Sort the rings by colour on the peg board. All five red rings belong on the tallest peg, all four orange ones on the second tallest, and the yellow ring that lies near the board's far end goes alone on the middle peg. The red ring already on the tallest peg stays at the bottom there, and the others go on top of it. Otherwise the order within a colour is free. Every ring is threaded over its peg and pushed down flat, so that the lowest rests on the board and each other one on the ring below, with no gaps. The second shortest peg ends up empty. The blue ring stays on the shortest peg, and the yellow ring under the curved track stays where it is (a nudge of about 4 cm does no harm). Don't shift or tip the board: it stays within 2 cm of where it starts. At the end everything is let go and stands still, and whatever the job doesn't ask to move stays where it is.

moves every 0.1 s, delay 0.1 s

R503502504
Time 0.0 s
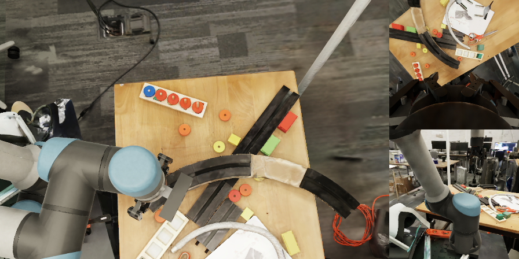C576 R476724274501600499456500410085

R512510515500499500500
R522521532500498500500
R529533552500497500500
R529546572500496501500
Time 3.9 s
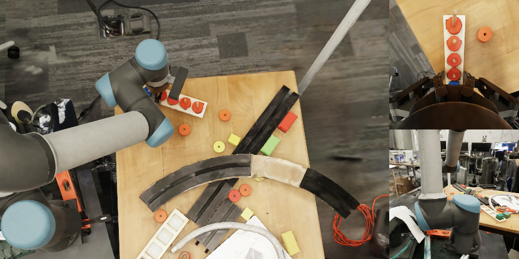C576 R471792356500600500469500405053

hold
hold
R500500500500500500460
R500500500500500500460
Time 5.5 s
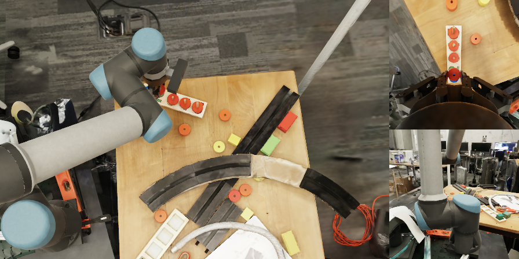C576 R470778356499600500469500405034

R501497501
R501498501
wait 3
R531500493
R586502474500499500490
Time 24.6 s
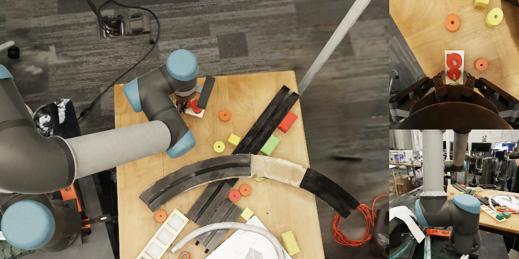C576 R490792350500600500470500405053

R499501500500500500460
R500500500500500500460
R500500500500500500464
R500499500499500500466
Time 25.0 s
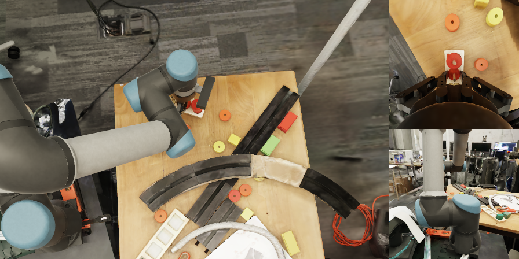C576 R490792350500600500470500405034

R500498500500500500466
R500493500500500500466
R501487500
R501465500
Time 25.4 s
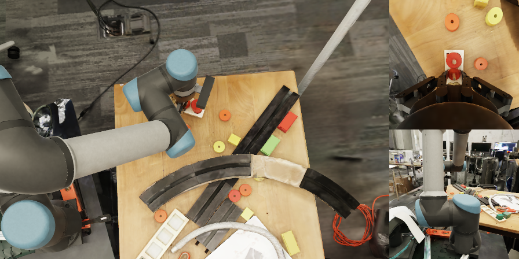C576 R489792350499600500470500405034

R502448500
R502457500
R502480501
R502496501
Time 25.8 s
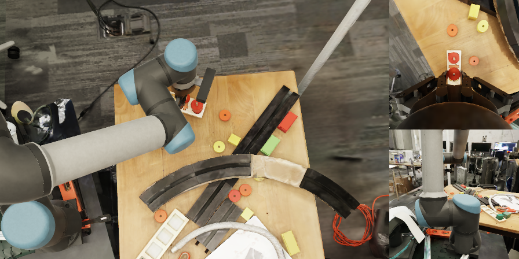C576 R489779350499600500470500405034

R502497500
R502497500
R502497500
R502498500
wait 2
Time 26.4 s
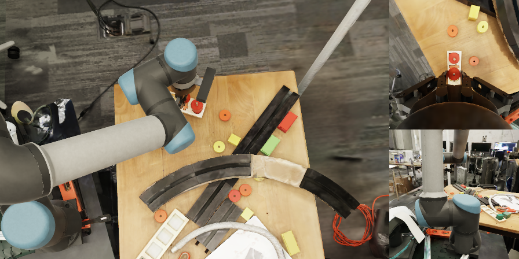C576 R490778350500600500470500405034

hold
R510500497
R528501491
R535503488
R523503492
R506503497
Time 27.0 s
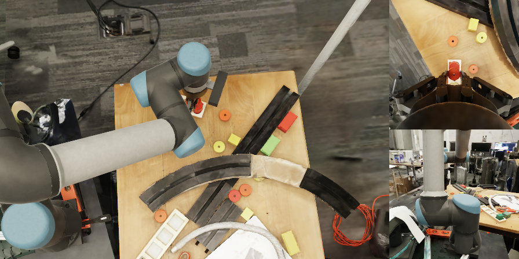C576 R498778347500600500470500405034

R499502500
R499502500
R499502500
R499502500
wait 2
R499503500
R499504500
R499504500
R499503500
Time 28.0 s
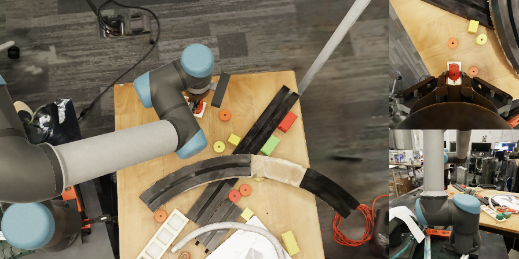C576 R499779347500600500470500405034

R499503500
R499504500
R499504500
R499504499
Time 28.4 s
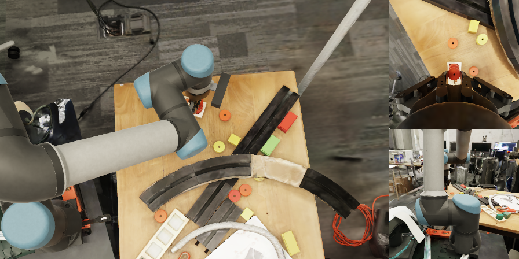C576 R499779347500600500470500405034

R499503499
R499503500
R499504500
R499504500
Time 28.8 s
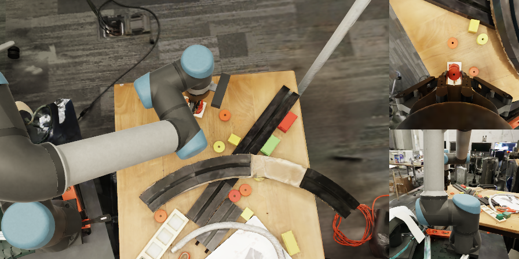C576 R499780347500600500470500405034

R499503500
R500503500
R499504500
R499505500
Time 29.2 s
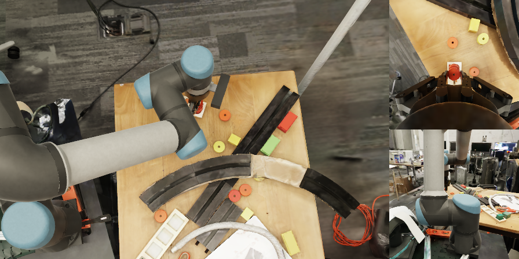C576 R499781347500600500470500405034

R499504499
R500504500
R500504500
R500504500
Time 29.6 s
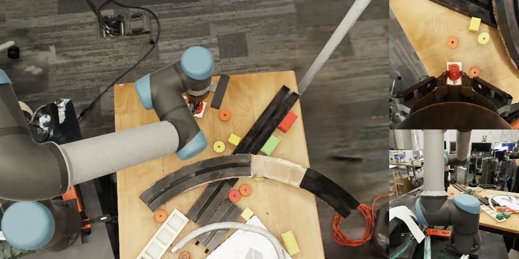C576 R499782347500600500470500405034

R499503499
R499504499
R499504500
R500504500
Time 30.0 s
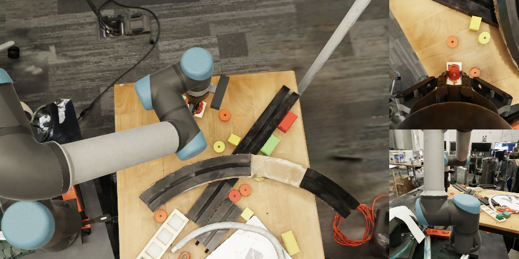C576 R499783347500600500470500405034

R500503500
R500503499
R500504499
R500503499
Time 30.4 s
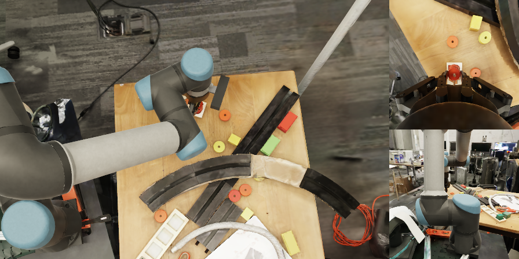C576 R499784347500600500470500405034

R500502500
hold
hold
hold
R500500499500500500516
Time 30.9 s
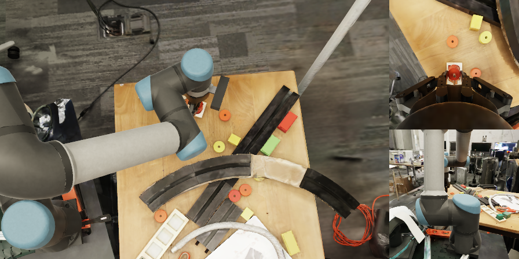C576 R499785347500600500470500405034

R500500499500500500516
R500500500500500500516
R500499500500500500510
R500495500
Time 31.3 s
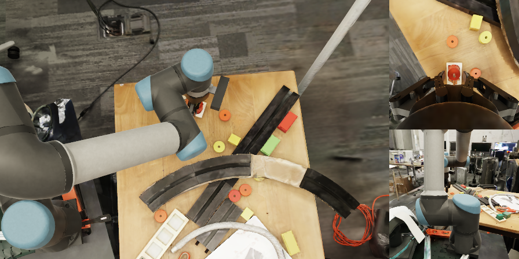C576 R499785347500600500470500405050

R500490500
R500484500
R501481500
R508471489500492499460
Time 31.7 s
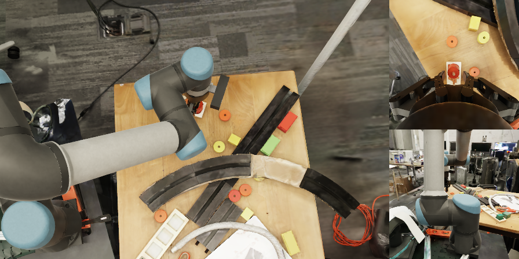C576 R499782346499600500470500405050

R515462478500484499460
R513471481500486499460
R506486493500494500468
R501497501500500500482
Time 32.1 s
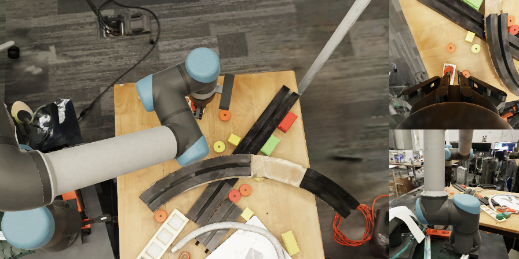C576 R502773341500600500484500401012

R501497501500500500493
R501498501
R501498501
R501498501
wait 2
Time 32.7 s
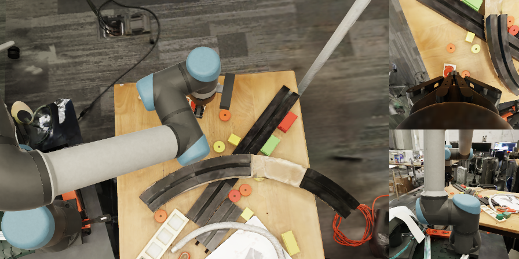C576 R502772341500600500484499401001

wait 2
R501500499
R505501495500498500499
R510502489500495500499
R516503483500492500499
R521505477500489500499
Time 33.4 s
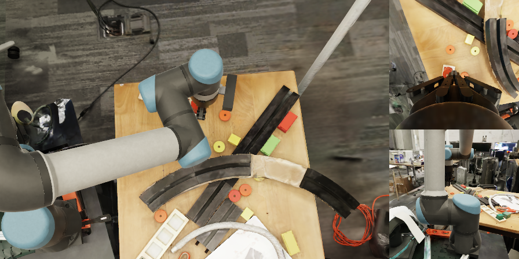C576 R504772339500600500488500401001

R524506472500487500499
R527507466500485500499
R529507462500484500499
R530508459500483500499
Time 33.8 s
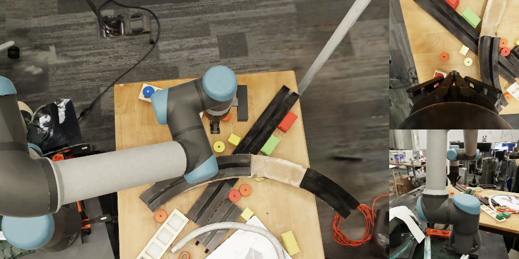C576 R513774329500600500505500400001

R530509456500482500499
R529509454500481500499
R527509452500481500499
R525509452500482500499
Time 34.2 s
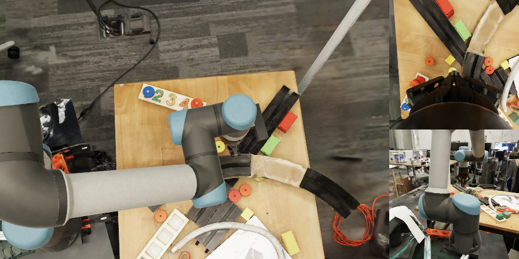C576 R524776313500600500528500404001

R523509452500482500499
R521509454500483500499
R518508457500484500499
R515508460500486500499
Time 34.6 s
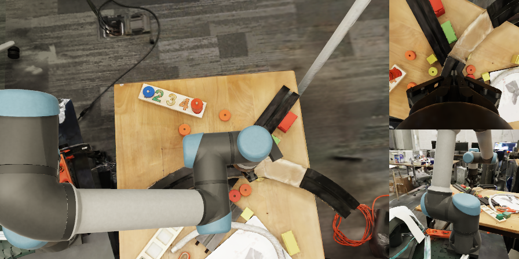C576 R532779297500600500549500413001

R512507465500487500499
R510506471500490500499
R507505478500493500499
R504504486500496500499
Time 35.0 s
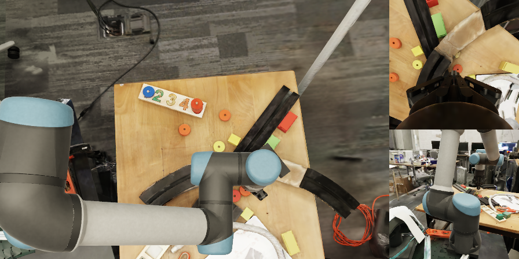C576 R536780285500600500562500421001

R502503493
R500503497
R500503498
R500503499
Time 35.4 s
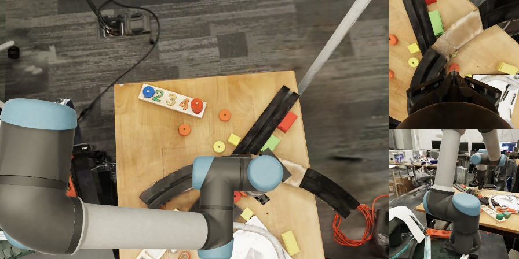C576 R537781283501600500564499423001

R500503499
R500502499
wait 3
R500512499
R500532499
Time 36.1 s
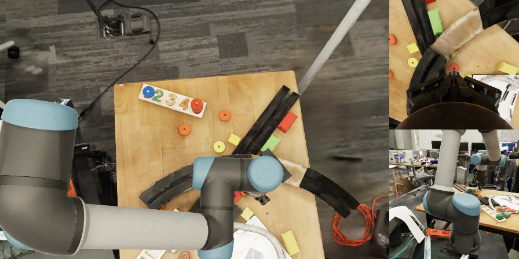C576 R537781282500600500564499423001

R500540499
R499527500
R499509500
hold
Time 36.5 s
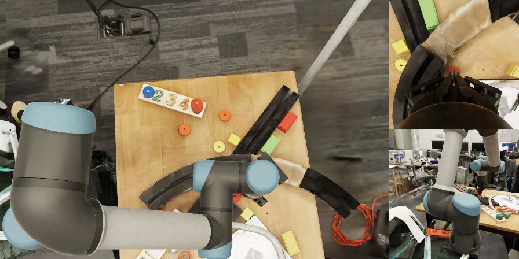C576 R538792282501600500564499423001

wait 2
R499501500
R499502500
R499502500
R500502500
R500502500
R500502500
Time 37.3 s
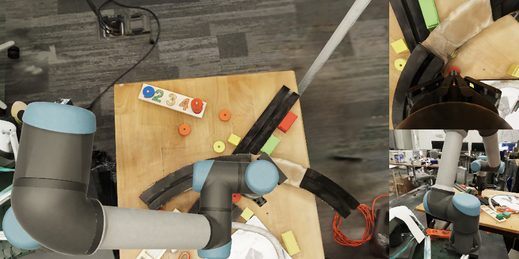C576 R537793282500600500564500423001

R500502500
hold
R500502500
R500502500
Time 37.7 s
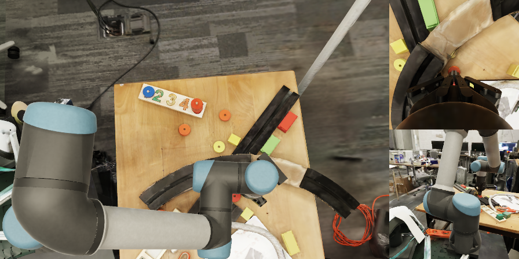C576 R537793282501600500564499423001

R500502500
R500502500
R500502500
R500502500
R500502500
R500502500
R500502500
R500502500
R499501500
R500501499
R501501498
R501501497
R501501497
R501501496
R502501496
R502501496
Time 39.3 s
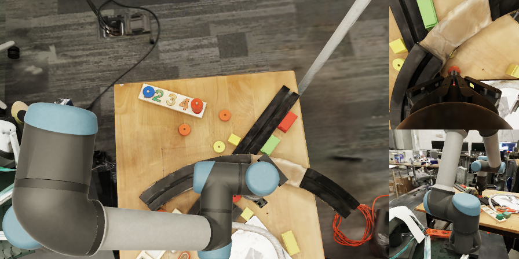C576 R538793281501600500564499423001

R502501496
R501501497
R501501497
R501501497
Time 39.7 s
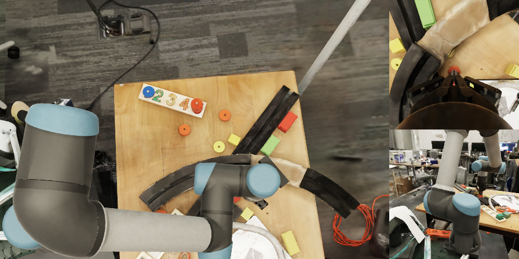C576 R538793280501600500564499423001

R501501497
R501498498
R501495499
R501495499500500501540
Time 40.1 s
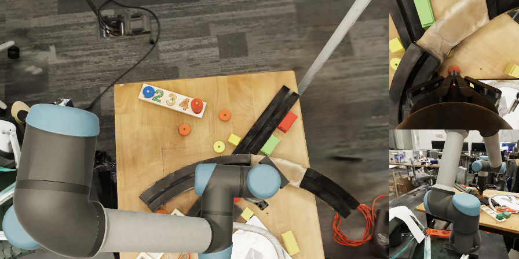C576 R538793280500600500564500423001

R501495499500500500540
R502496499500500500540
R502497499500500499535
R502497500500500500523
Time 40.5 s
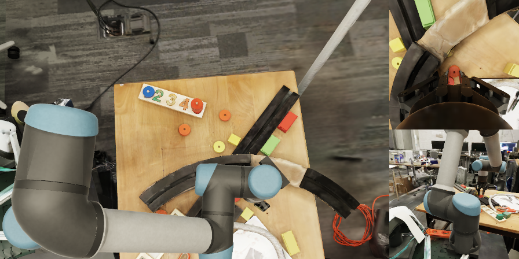C576 R538792280500600500564500423033

R502498500500500499511
R501498500
hold
hold
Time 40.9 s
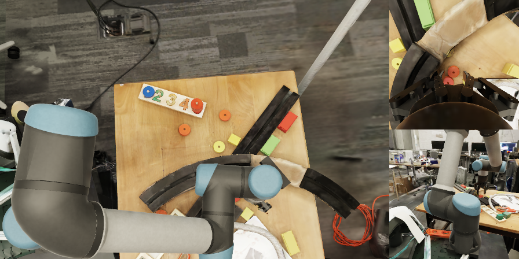C576 R539791280500600500564500423050

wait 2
R500505501
R499512501
R499513501
R499510501
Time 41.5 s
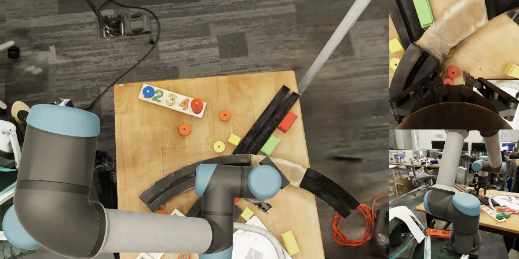C576 R539793280501600500564499423050

R499507501
R499506501
R498505501
R499504501
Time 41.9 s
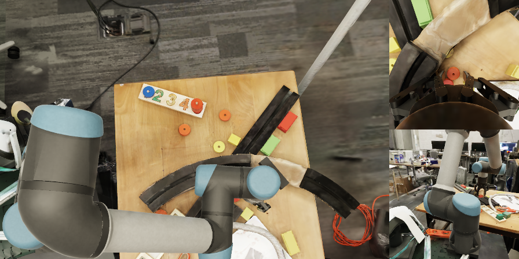C576 R539795280501600500564499423050

R499503501
R499502501500500501460
R499502501500500501460
R500501501500500501460
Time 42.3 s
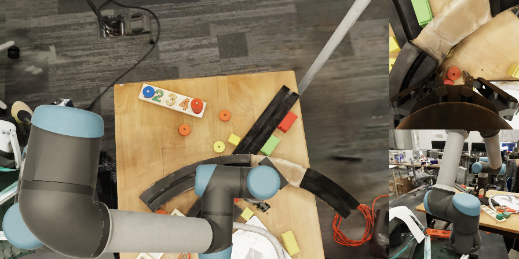C576 R539795280500600500564500423042

R500500501500500500465
R500499501500500500465
R500498500500500500465
R500491500
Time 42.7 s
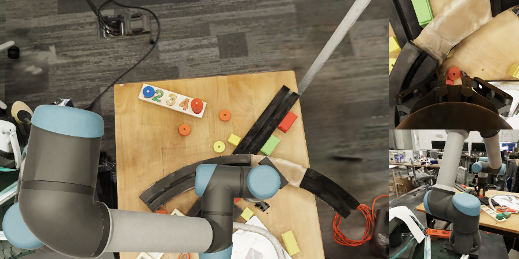C576 R538795280500600500564500423035

R500484500
R501463500
R501447500
R494441511500508499490
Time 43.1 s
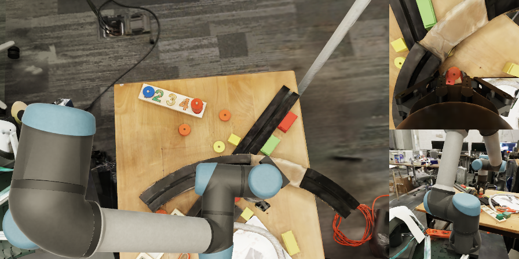C576 R538788280499600500564500423035

R486447523500516499490
R488468520500514499490
R496485509500506500490
R501497500
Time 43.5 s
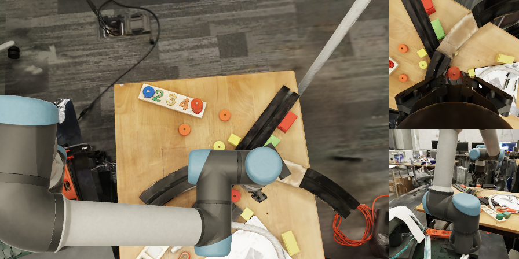C576 R534772286500600500552500415035

R501498500
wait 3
R500499502
R498499507500502500490
R495500515500505500490
